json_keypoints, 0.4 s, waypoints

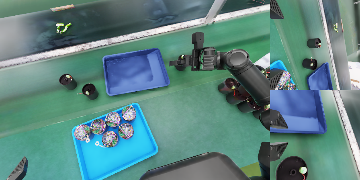R 549 -292 103, 52 24 -82, -6 -95 -32, 33. L 268 462 269, 76 -28 -59, -36 -93 -2, 108. Camera 170 51 792, 37 -11 -92, -27 -96 0
{"right": {"points": [486.7, -320.7, 201.7, 550.7, -266.7, 111.8, 547.2, -317.0, 94.8]}, "left": {"points": [176.5, 495.5, 340.0, 244.5, 402.1, 268.3, 290.5, 521.4, 270.6]}}

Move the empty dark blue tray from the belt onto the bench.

{"right": {"points": [550.4, -296.9, 219.8, 595.5, -245.6, 117.6, 591.2, -296.9, 103.8]}}
